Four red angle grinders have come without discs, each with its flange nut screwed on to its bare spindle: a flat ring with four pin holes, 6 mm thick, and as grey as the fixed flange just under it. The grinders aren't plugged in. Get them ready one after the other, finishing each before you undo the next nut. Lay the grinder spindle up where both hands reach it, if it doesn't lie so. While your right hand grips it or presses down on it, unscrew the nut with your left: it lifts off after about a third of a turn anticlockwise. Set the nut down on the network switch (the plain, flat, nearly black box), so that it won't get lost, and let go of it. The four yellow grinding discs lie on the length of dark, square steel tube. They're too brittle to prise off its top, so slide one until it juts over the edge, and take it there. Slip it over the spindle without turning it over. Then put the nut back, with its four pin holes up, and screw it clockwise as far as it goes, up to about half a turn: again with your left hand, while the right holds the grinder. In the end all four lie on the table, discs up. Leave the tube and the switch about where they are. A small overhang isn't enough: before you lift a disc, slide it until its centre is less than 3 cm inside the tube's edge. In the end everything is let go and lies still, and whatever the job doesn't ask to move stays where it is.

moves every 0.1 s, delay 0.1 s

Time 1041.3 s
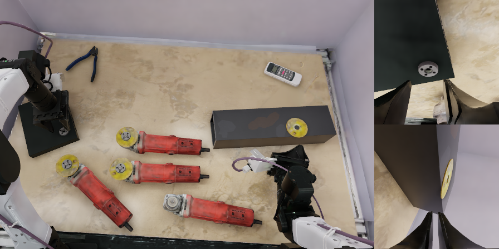C566 R588682316519536591504407536006 L405695332501600500599499516046

R500505500479497501500
R500510498475496501509
R501511497473496501509
R500509497472495502520
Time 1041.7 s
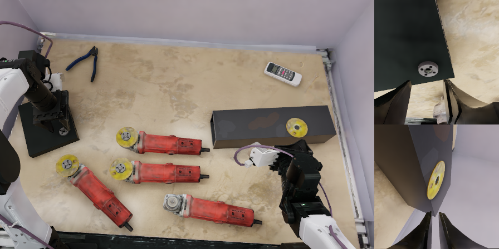C566 R588680317517549586504413549014 L405695332501600500599499516046

R500506497472495502515
R500506496470494502526
R500510496467494501517
R500513494465493501528
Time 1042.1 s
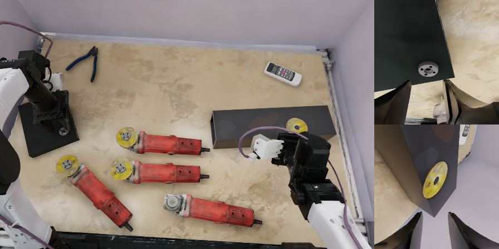C566 R588676319513566574506425566043 L405695332501600500599499516046

R501514493463493501518
R501512491463492502525
R501509491462492502514
R501507491462492502521
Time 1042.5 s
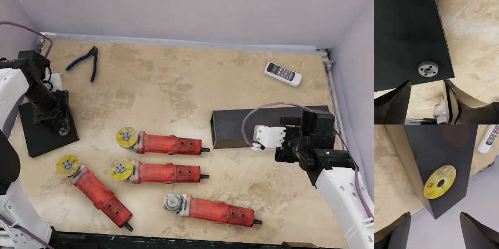C566 R589676321510584553504447585073 L405695332501600500599499516046

R501506491462492502512
R501508490462492503509
R502510488461492503500
R502512497465492503500
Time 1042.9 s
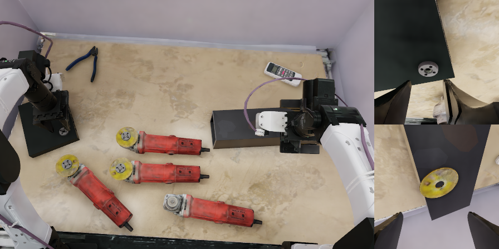C566 R589674325507596527501473596085 L405695332501600500599499516046

R502512506470492503500
R502516503476493504500
R502519497480494504500
R502520491483496504500
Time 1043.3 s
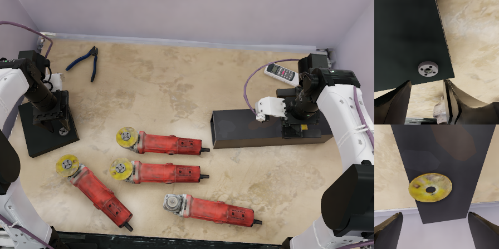C566 R590677331505599509496491600085 L405695332501600500599499516046

R502518493486496503500
R501516494489497503500
R501515493491497503500
R501511492492497503500
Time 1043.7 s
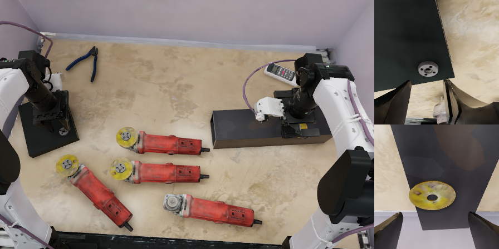C566 R590680331505600502495498600085 L405695332501600500599499516046

R501509492493497503500
R501509492493498503500
R501509492493498503500
R501509492493498503500
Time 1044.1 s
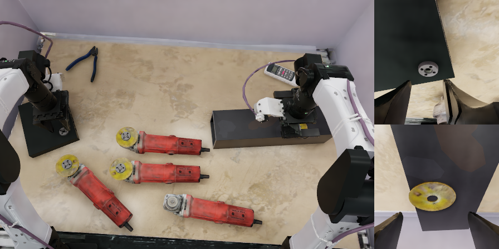C566 R590681331504600501495500600085 L405695332501600500599499516046

R501508493493498503500
R501505495495499503500
R500501498
R499499499
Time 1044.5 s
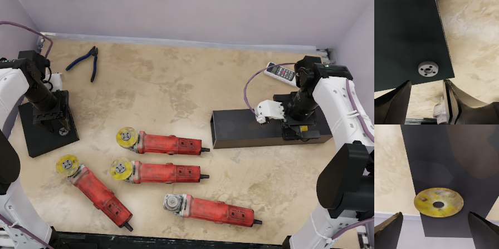C566 R590683329501600495493505600085 L405695332501600500599499516046

R499498500
hold
hold
hold
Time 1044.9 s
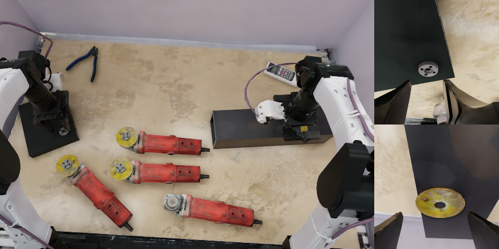C566 R590683329501600495493505600085 L405695332501600500599499516046

R500502502502500499500
R500506503
R499508502
R500511500
R500511499
R501510500
R501509501
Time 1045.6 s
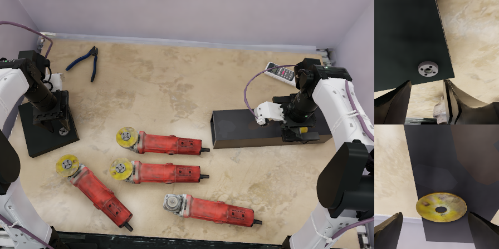C566 R590685329501600495493505600085 L405695332501600500599499516046

R501508501
R501508501
R501509501
R501509498
R501509496
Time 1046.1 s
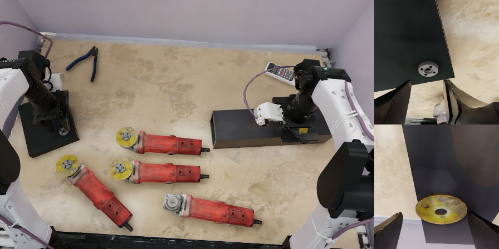C566 R590686329501600496493505600085 L405695332501600500599499516046

R502509493
R502508490
R502507488
R501506487
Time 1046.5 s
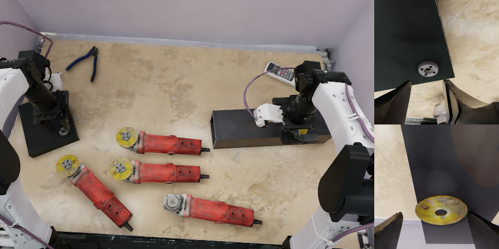C566 R590686329501600499493501600085 L405695332501600500599499516046

R501506486
R501506485496500500500
R501505485495500500500
R501505486495500500500
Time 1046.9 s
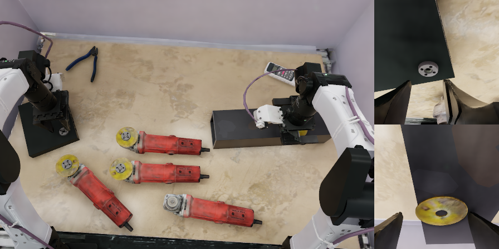C566 R590686328501600500493500600085 L405695332501600500599499516046

R501504485495500500500
R501504485495500500500
R501503485495500500500
R500503486495500500500
R500502486495501500500
R500502486494501500500
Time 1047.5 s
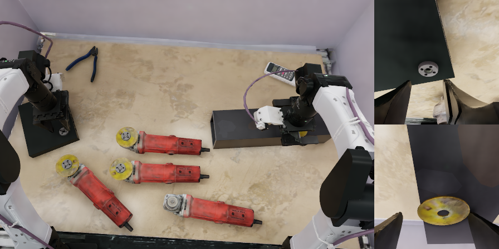C566 R590686328501600500492500600086 L405695332501600500599499516046

R500498486494501500500
R500494487494501500500
R501488497499501499500
R502482510505501499500
R501476514516502498500
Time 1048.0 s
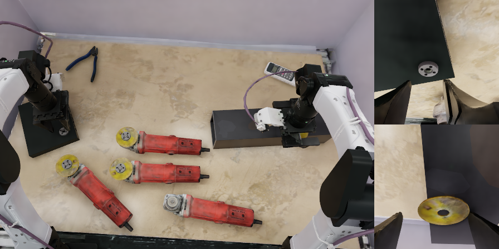C566 R590685325501600496492504600086 L405695332501600500599499516046

R501470516525504497500
R499470507532506497500
R498468504536508497500
R498471506540509497500
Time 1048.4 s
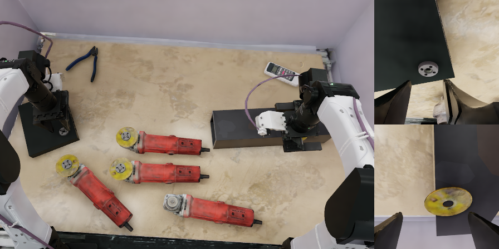C566 R590681321503599511495489599086 L405695332501600500599499516046

R497474510541510496500
R496479512542510496500
R496480513543510496500
R497479514544511497495
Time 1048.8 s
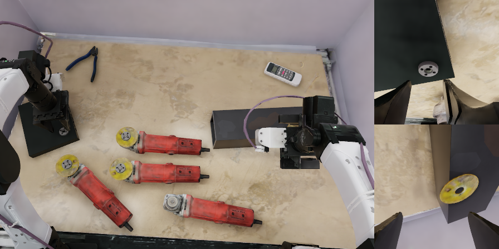C566 R588680314508592538499462593086 L405695332501600500599499516046

R498477515545511498495
R498475519545511498493
R498474520545511499500
R499473520543511500495
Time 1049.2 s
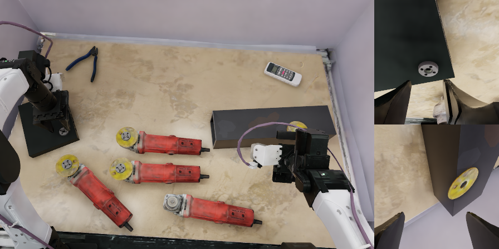C566 R587682310514578562502438578078 L405695332501600500599499516046

R499472519542511502500
R500468521541511502495
R500465523541510503500
R499466522538509503494
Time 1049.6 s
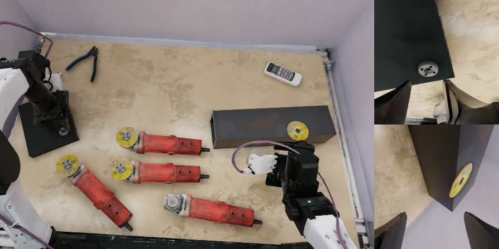C566 R586684310520559579503419559072 L405695332501600500599499516046

R499469520536508504500
R499469520534507504494
R500468520533507505500
R500467520531506505494
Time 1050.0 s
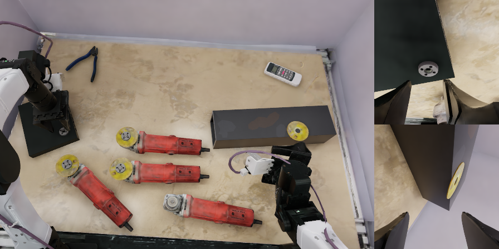C566 R586687311523548585503412548066 L405695332501600500599499516046

R500467520530505505500
R500476517524505504494
R500486515519504503500
R501485514516504503500
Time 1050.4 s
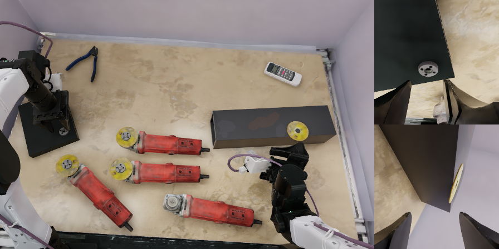C566 R587691313525542588504409542060 L405695332501600500599499516046

R501482514515503503500
R500473514516503503500
R500471513516503503500
R501474511514503503500
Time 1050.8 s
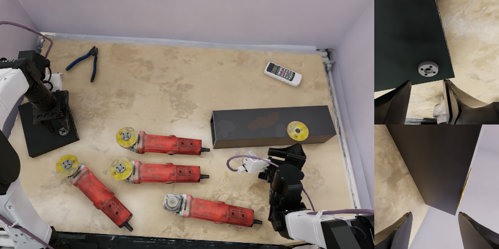C566 R587692314525540588504409540060 L405695332501600500599499516046

R501475510513503503500
R501476510513503502500
R501476510513503502500
R501477510512503502500
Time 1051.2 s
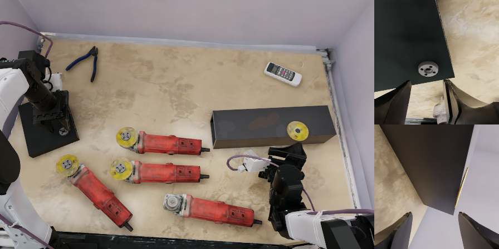C566 R587690314525538589504408538060 L405695332501600500599499516046

R500480508510502502500
R499483507509502502500
R498487506507501502500
R498491505505500502500
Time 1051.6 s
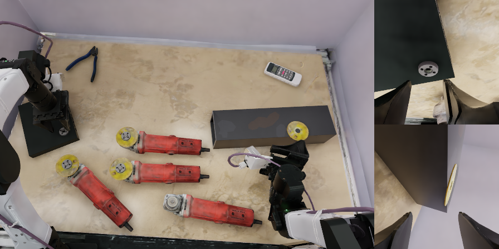C566 R588686316528531591505405531060 L405695332501600500599499516046

R498496503
R498501501
R498503500
R499503499
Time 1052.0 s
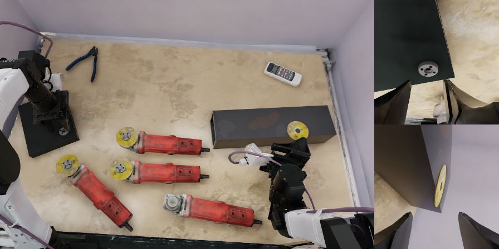C566 R588685316527529592507404528060 L405695332501600500599499516046

R499503499
R499503499
R499503499
R499503499
R499503499
R499503499
R499503499
R500502499
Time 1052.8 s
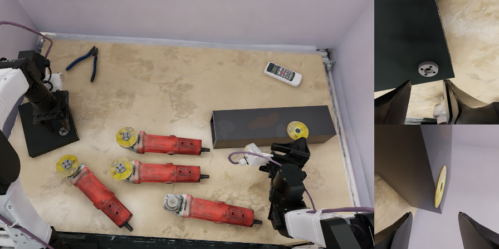C566 R587685316527529592507404528060 L405695332501600500599499516046

R500502499
R500502503
R500501506500500500500
R501501510
R501500513
